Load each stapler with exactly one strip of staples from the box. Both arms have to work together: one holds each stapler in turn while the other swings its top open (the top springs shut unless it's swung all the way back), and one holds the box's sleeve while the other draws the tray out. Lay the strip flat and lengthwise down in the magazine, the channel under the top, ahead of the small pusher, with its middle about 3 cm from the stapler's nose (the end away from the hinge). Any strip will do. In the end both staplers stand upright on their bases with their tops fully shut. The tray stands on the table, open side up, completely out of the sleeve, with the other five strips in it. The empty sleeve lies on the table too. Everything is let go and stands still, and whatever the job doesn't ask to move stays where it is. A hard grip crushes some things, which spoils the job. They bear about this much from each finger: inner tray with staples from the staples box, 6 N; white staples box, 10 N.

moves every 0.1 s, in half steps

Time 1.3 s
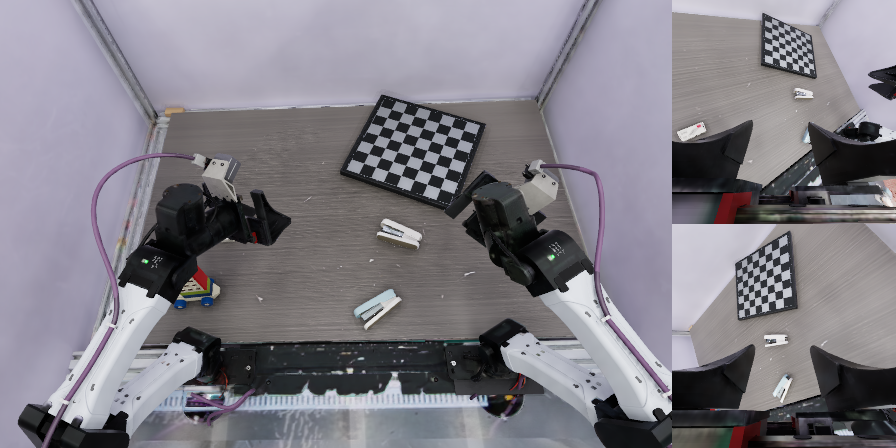C561 R560676350515557581580542456087 L462672351557539572582462456087

L498502500500500502465
L494506501501500504465
L481522507499506515475
L467540510500510527500
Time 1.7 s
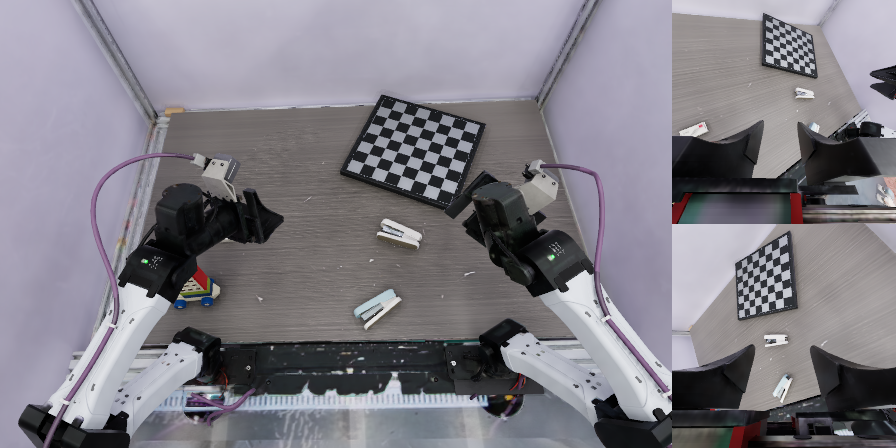C561 R560676350515557581580542456087 L461673351556540573583464456052

L446564515499520548500
L438584515495532565500
L435592514492544574500
L435582514492554574500
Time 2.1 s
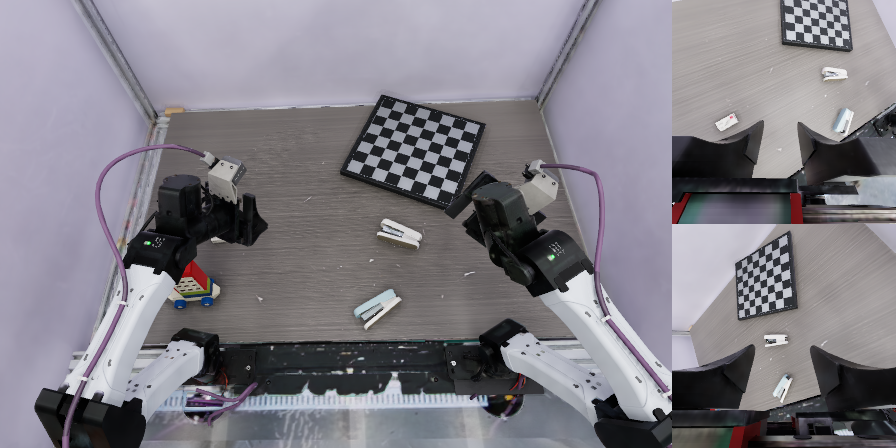C561 R560676350515557581580542456087 L451686355548559565586486450052

L437568513492562568500
L437562513491568564500
L439564513489576554500
L439564513487582547500
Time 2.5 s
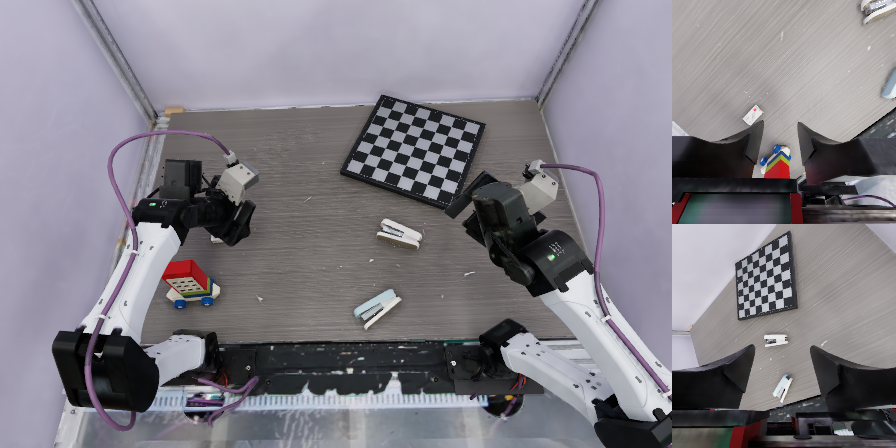C561 R560676350515557581580542456087 L440698359541578547571505429052

L439566513487586532500
L440568515487590522500
L438574517487588507500
L437576522489586497500
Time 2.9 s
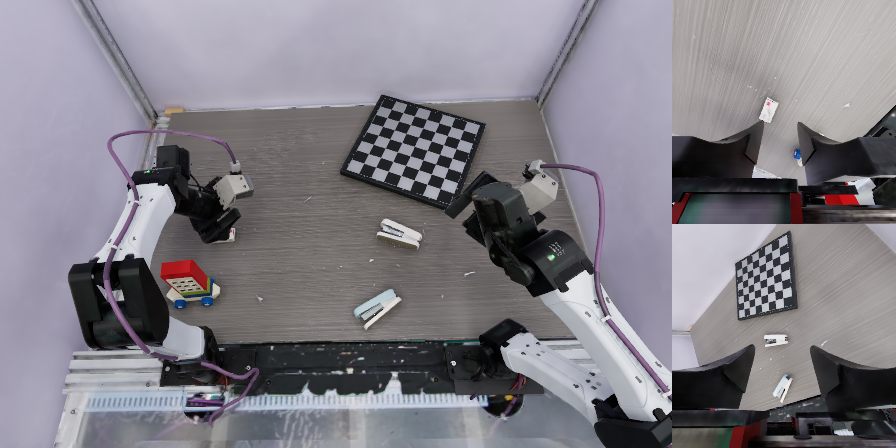C561 R560676350515557581580542456087 L427710364542587524541505409052

L439578519492572485500
L441576519495562479500
L461562510499548478500
L477548506501538479500
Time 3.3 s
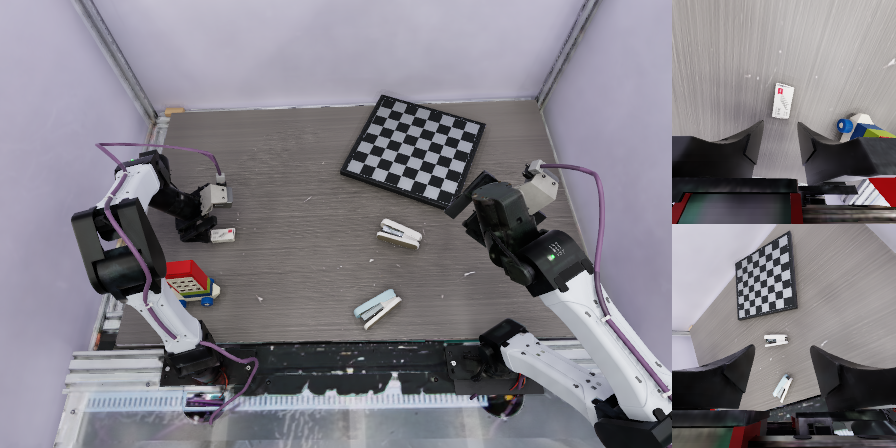C561 R560676350515557581580542456087 L415723369549587510520499402052

L501526496502528481500
L513508493500518484500
L518498491499510486500
L516494490497506486500
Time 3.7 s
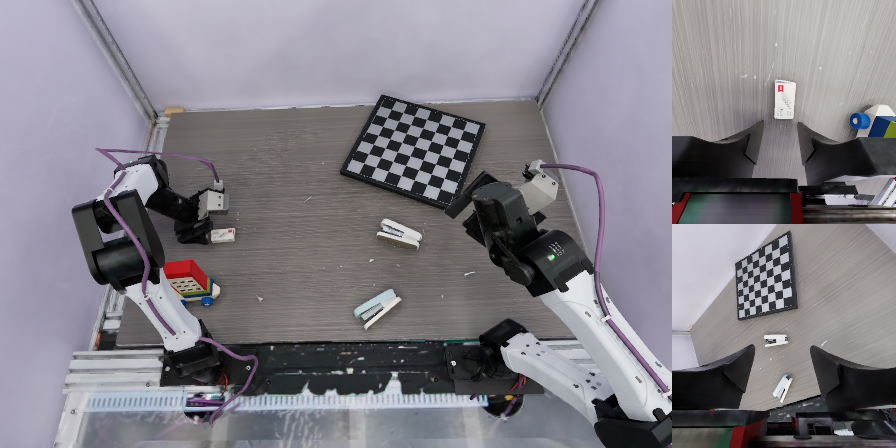C561 R560676350515557581580542456087 L414728370552585506509502400052

L516494488495502487500
L516494488495502487500
L516494488493500487500
L516494488493500487500
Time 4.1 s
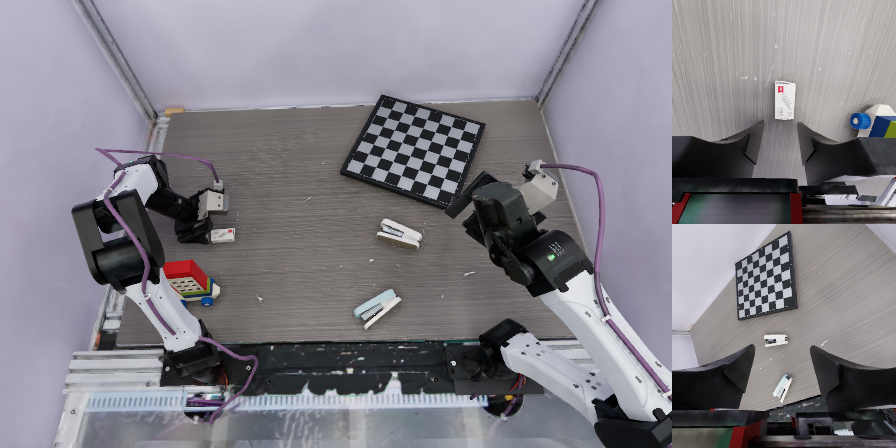C561 R560676350515557581580542456087 L414727370553585506508502400052

L514494488493500489500
L512496489494500491500
L508496490497500495500
L503498495
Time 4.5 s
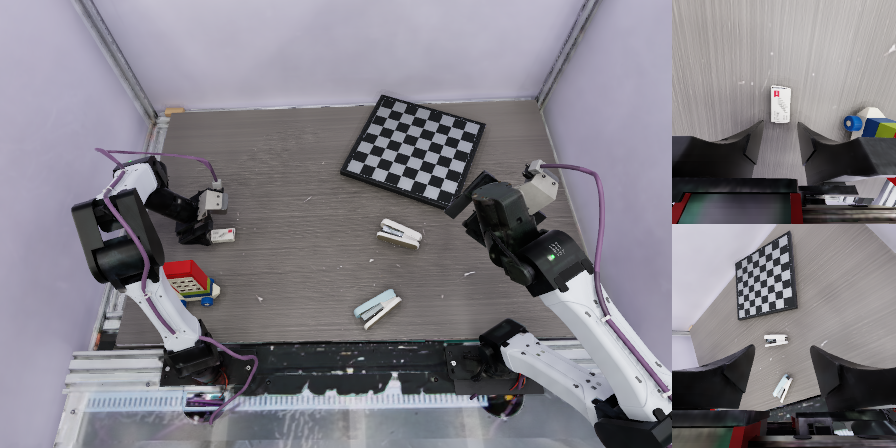C561 R560676350515557581580542456087 L416727368557582504508499400052

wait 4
L502500501
L505500503
L509510504
L514518505500498502500
L511526503
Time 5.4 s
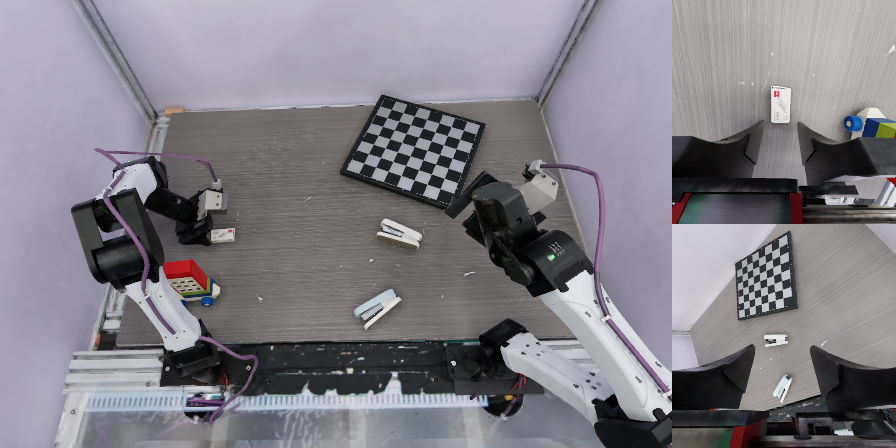C561 R560676350515557581580542456087 L416727369557582504508500400052

L511534501
L509530502
L507526502
L507520502
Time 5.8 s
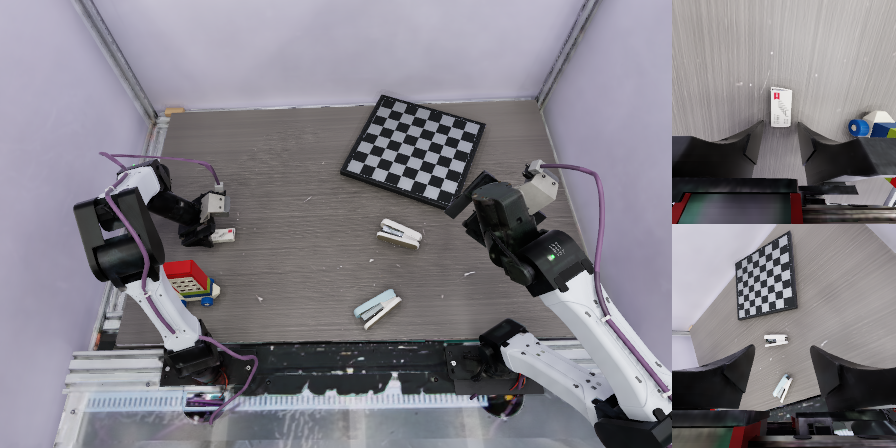C561 R560676350515557581580542456087 L416730369557582505508500400052

L508516500
L508512498
L508512498
L507512496
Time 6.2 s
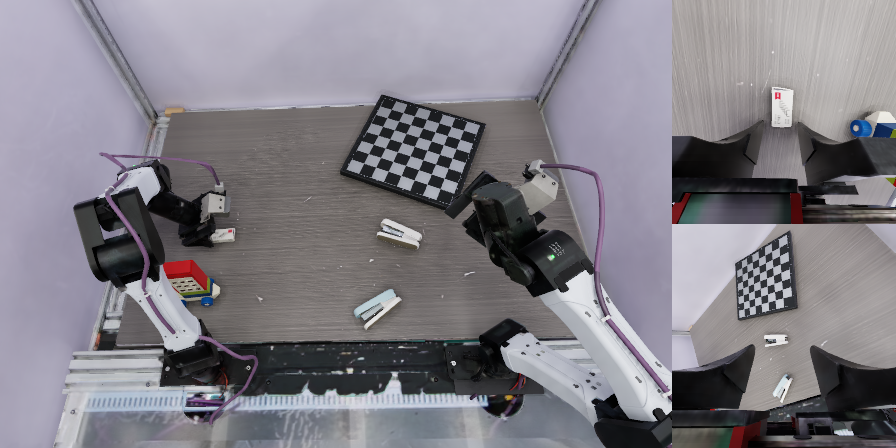C561 R560676350515557581580542456087 L416730369557582505509501400052

L507512496
L507510496
L504508499
hold
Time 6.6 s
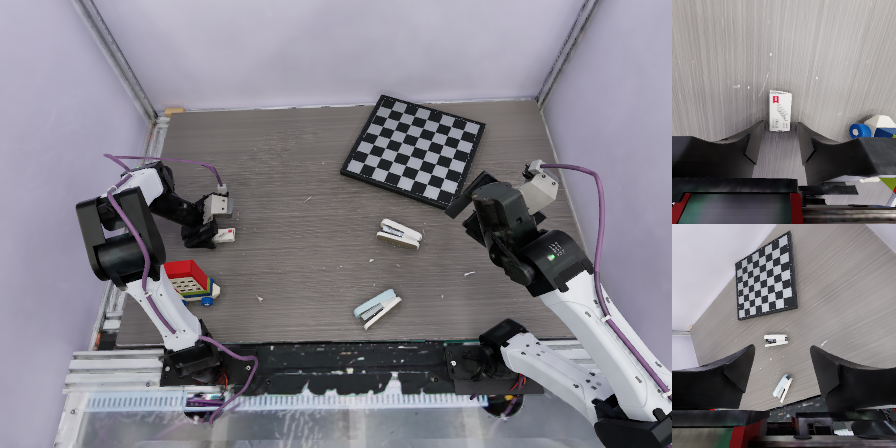C561 R560676350515557581580542456087 L417731369557582505509499400052

hold
hold
hold
L500500498500500500476
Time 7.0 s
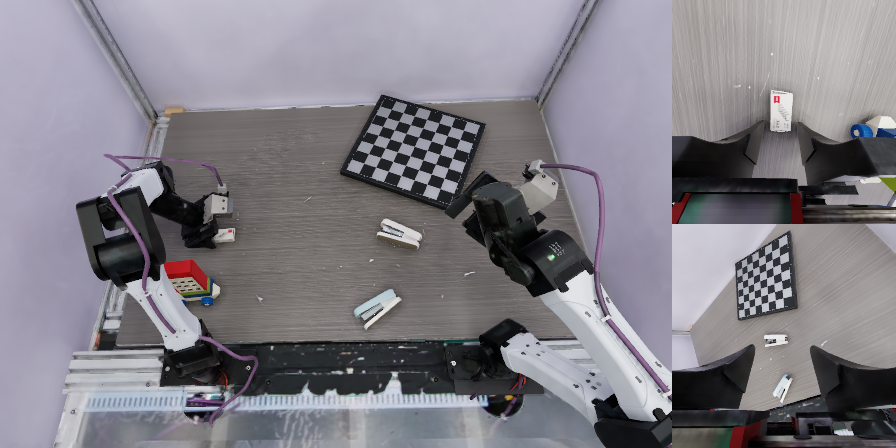C561 R560676350515557581580542456087 L417732369557582505510499400049

L500500498500500500476
L500500498500500500482
hold
hold
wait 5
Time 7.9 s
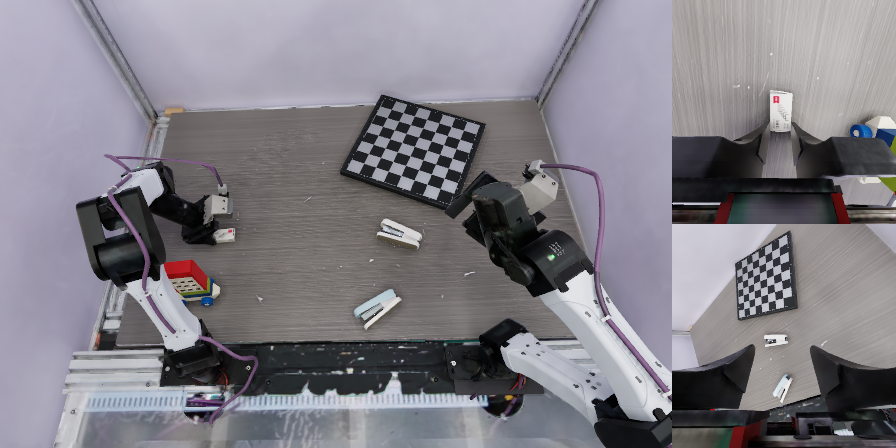C561 R560676350515557581580542456087 L417732369557582505510499400031

R496502501500500500460 L499492504
R492504502498498500460 L498484509502500501500
R467514510498492507460 L496462517505500503500
R441524519495484514481 L494442524507500502500
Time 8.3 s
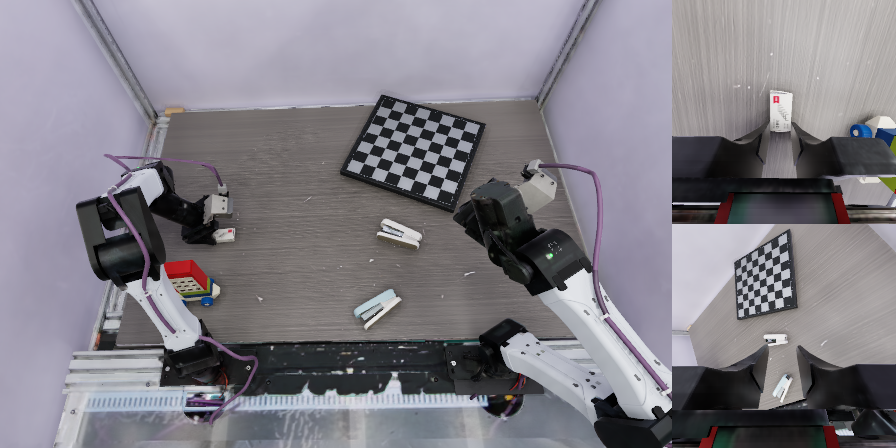C561 R559677350514558580580541456039 L417731369557582505510500400031

R396538528492466525486 L514412515504500501500
R358544535490452535495 L535394500500502500500
R344544536486442543500 L580402489
R340542536485434547500 L612416487496500499500
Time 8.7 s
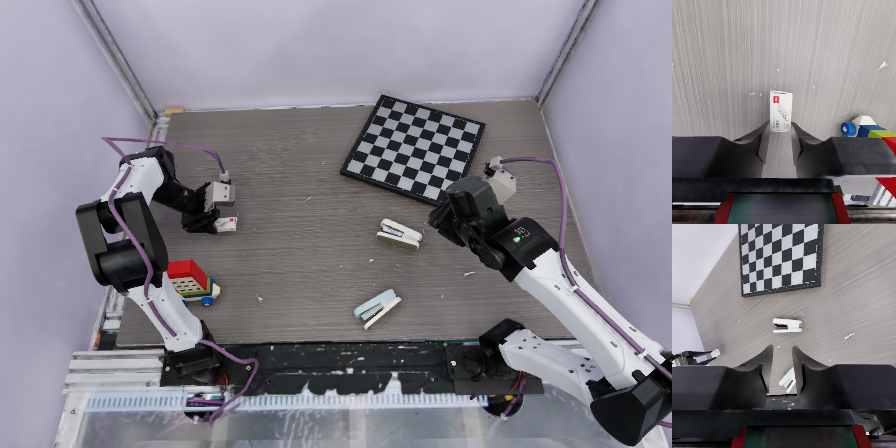C561 R543688354492568573582546467030 L423720371556583505507501400031

R347536532485432547500 L634444492
R357532529485430549500 L639464496495496497500
R366526531487432548500 L637484505499492496500
R369524530488432550500 L635490514505492497500
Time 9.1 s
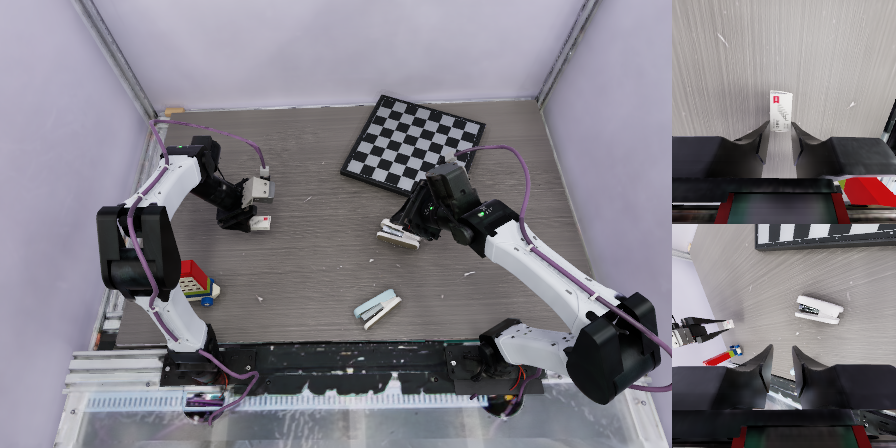C561 R524699358460573555579558481030 L445717368556583499503497400031

R371528528486432551500 L624510519509494496500
R373524527486434551500 L613526524516496496500
R374518531488436552500 L573550519512498497500
R369506538491438556500 L540568513508498500500
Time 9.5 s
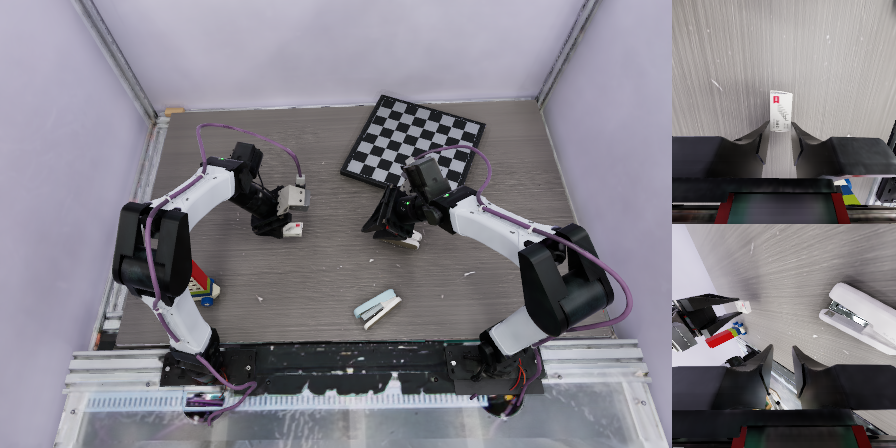C561 R509713360436572527572569488030 L462723366557582498500497400031

R367504545495444557500 L514566515506498501500
R367510545493448553500 L501558514505496503500
R372522540495456545500 L501532520509496502500
R376530533497460538500 L502514524511498501500
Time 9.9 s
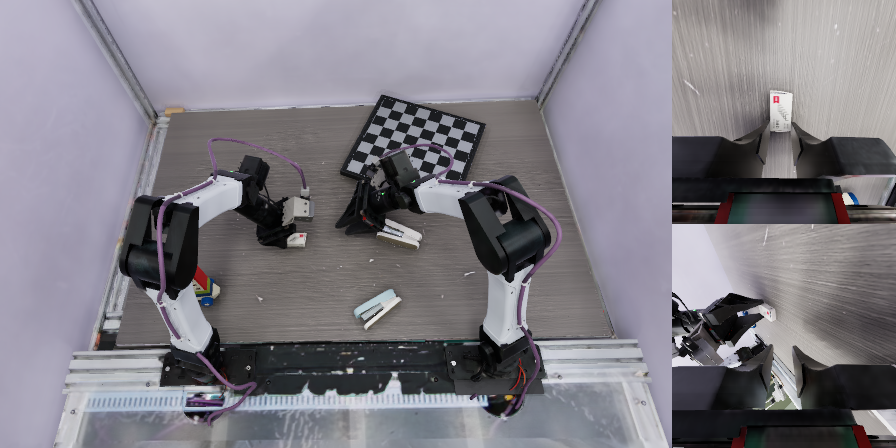C561 R493723368421560507560580492030 L462731365557582497501495400031

R395522516501470529500 L502504524510498500500
R413512507503480522500 L501502520508498500500
R441490504506488517500 L500504516506498501500
R456476507508492517500 L499502513
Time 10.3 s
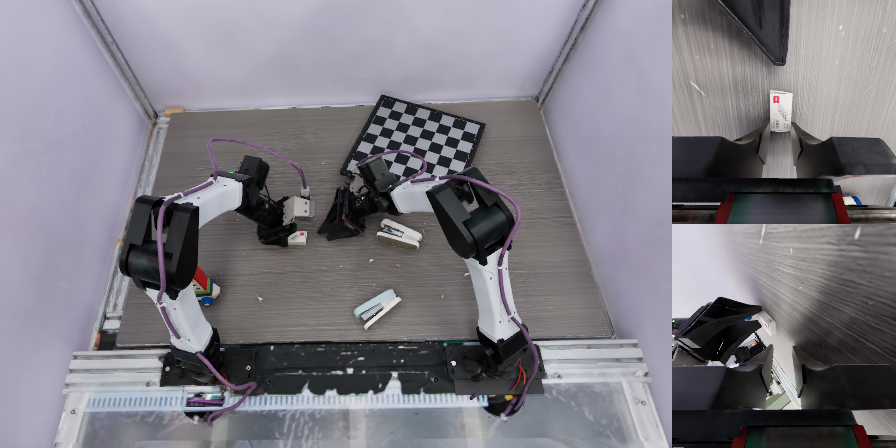C561 R483730369417556499556583495030 L463732366557582499501497400031

R469472510508494515500 L499502513
R475474508507494513500 L499502511
R479476505505494511500 L498502509
R478476503505494511500 L497502505
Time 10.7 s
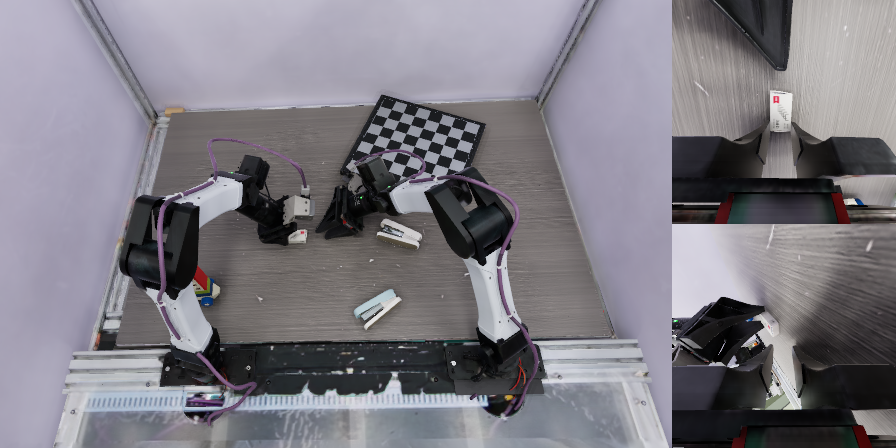C561 R482730369416555500555584496030 L463732367557582500502499400031

R478476503504494509500 L499502504
R480476503504492509500 L499502502
R482478500504494509500
R487484499503494505500
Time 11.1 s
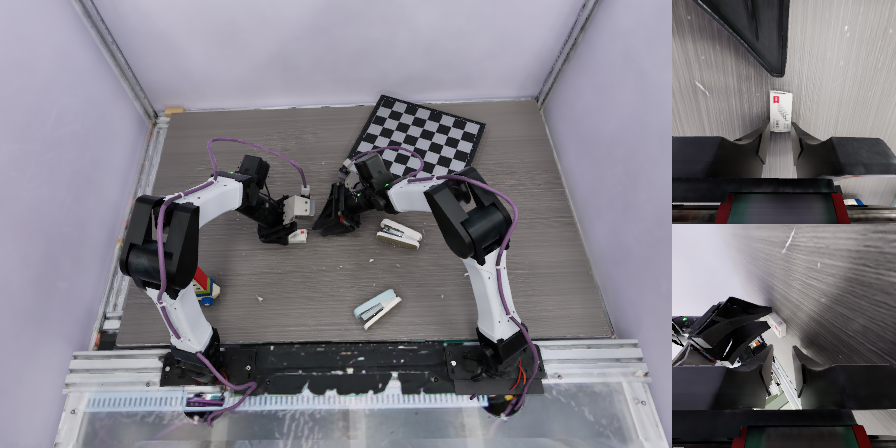C561 R479728370415552499552585498030 L463732367557582500502499400031

R495494497
hold
hold
R503504497
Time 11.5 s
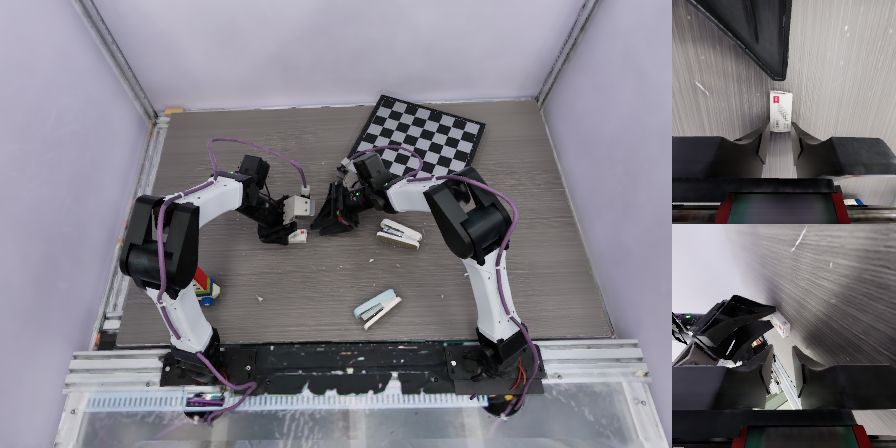C561 R479727370414551499551586499030 L463732367557582500502499400031

R504504499
R504504499
R503504497
R502504500
hold
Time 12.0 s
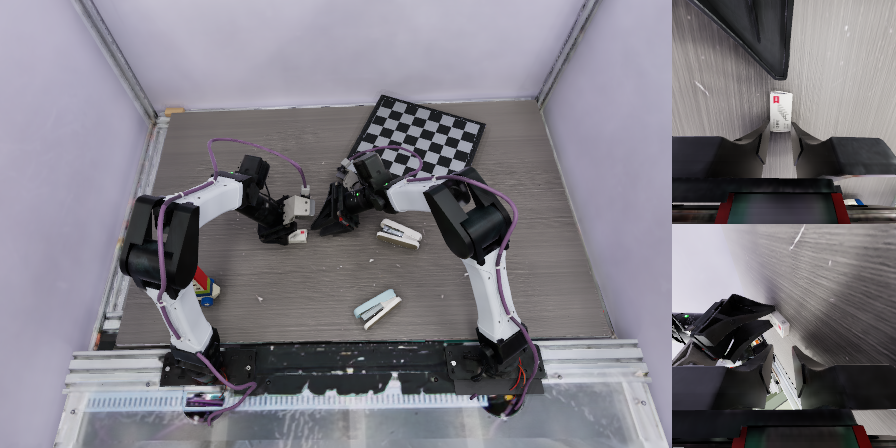C561 R479727370414551498551586500030 L463732367557582500502499400031

hold
R498502500
R496504499
R487508497
R481512497
R472514497
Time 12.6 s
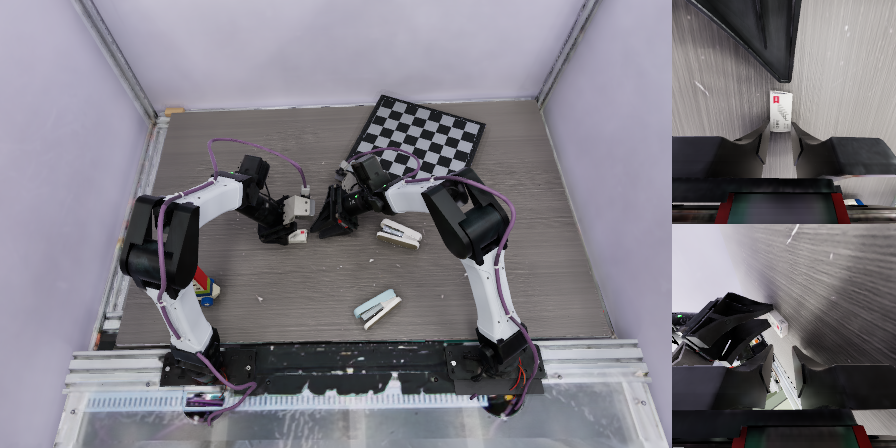C561 R478728368415552496552585499030 L463732367557582500502499400031

R467510502
R469502510502504501500
R472496513
R475494514503504503500
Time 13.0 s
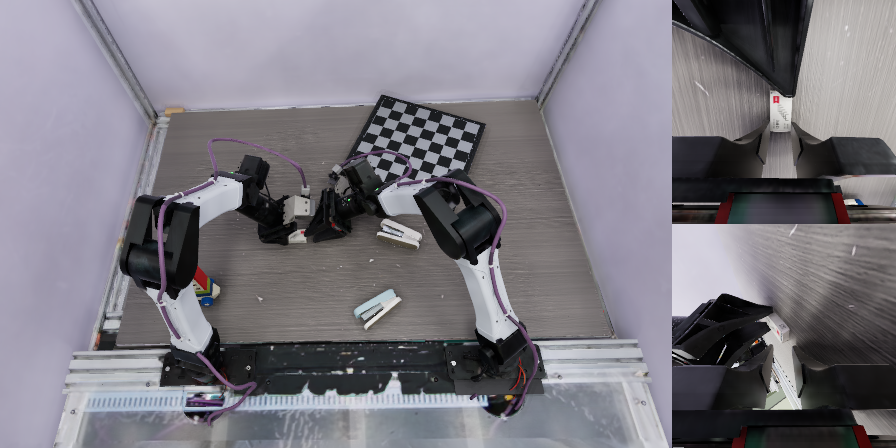C561 R474730367415552495552585500030 L463732367557582500502499400031

R479496514502504501500
R476496512
R476498510
R477498508502506501500
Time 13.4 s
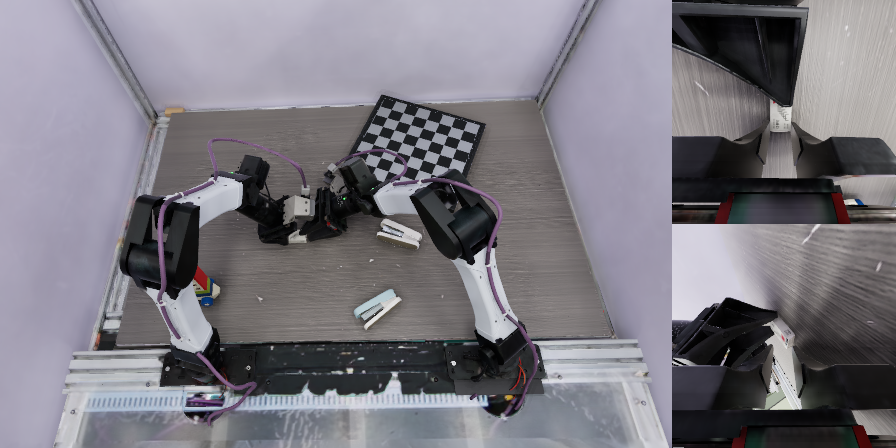C561 R472729368414551495551586501030 L463732367557582500502499400031

R477498508502506500500
R482500509500506500500
R482498511502506501500
R486498510
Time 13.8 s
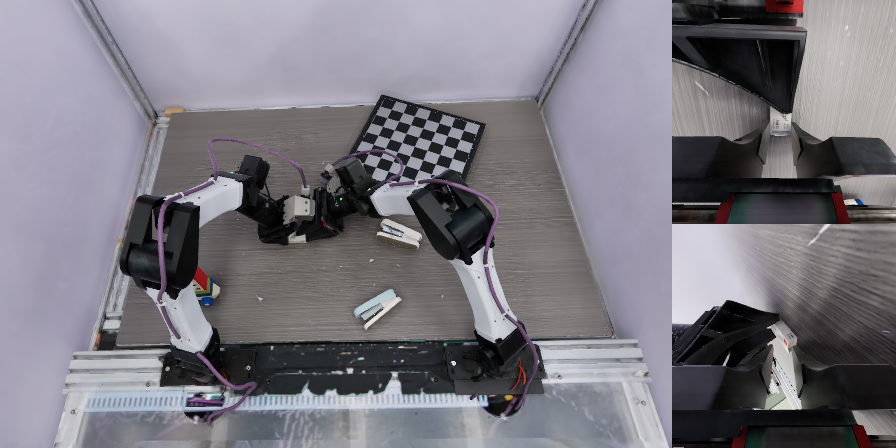C561 R469730368414551495552586500030 L463732367557582500502499400031

R490498509
R498498509
R504496509
R512498507
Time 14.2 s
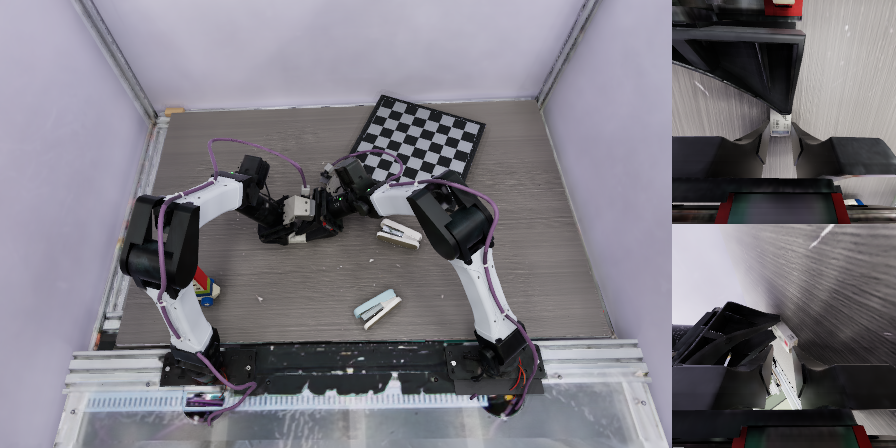C561 R469730368414551496551586500030 L463732367557582500502499400031

R520498507
R526498506
R532498504
R540494504513496503500
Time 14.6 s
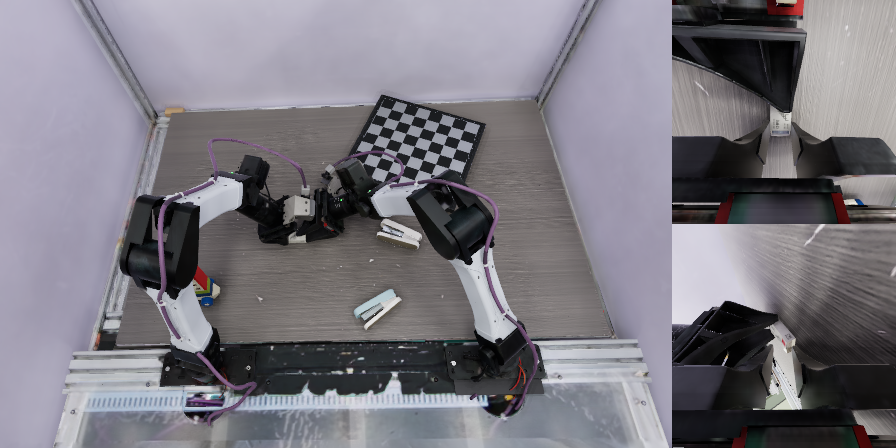C561 R470730367414551496551586500030 L463732367557582500502499400031

R550490504524490506500
R553484505561472512500
R553482507591458519500
R546478509613452524500
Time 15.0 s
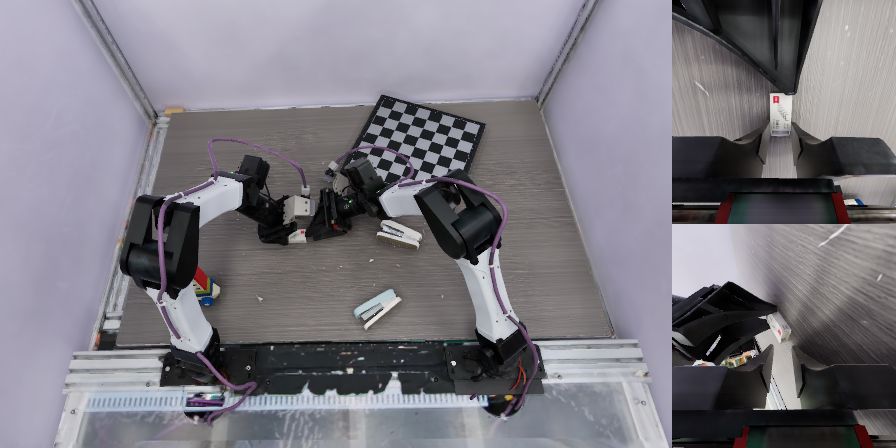C561 R475730367412546496544586527029 L463732367557582500502499400031

R539476509622450526500
R534472512630452526523
R531466517634452527523
R521472519636458526516
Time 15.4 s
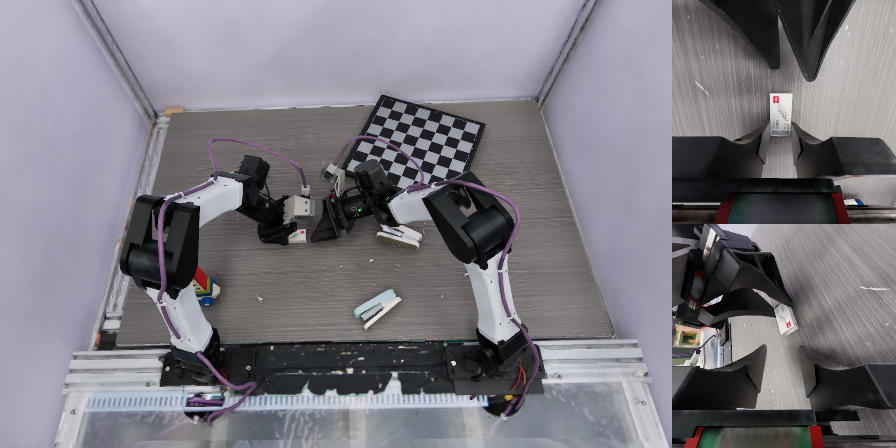C561 R478727366407537496520560577051 L463732367557582500502499400031

R514482521634464525500
R503488512615468523500
R495494505599472519500
R495494503569480514500
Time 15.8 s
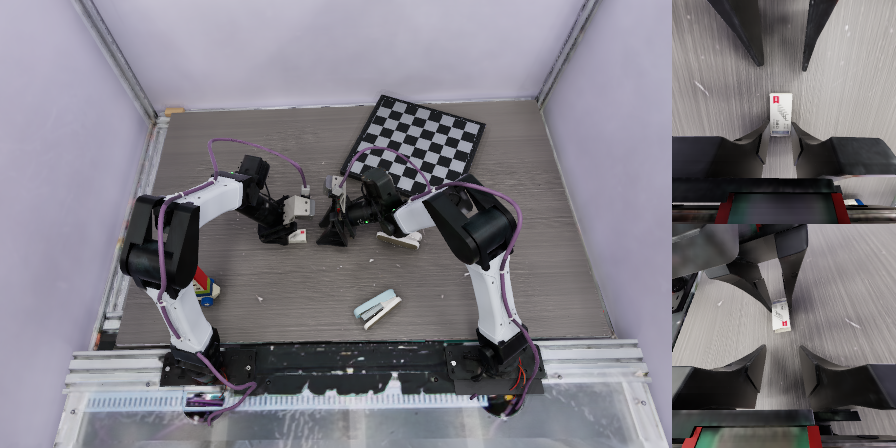C561 R479729368405530499504517599052 L463732367557582500502499400031

R495498497546486509500
R498500492524492506500
R503506489513494503500
R505508488504496501500
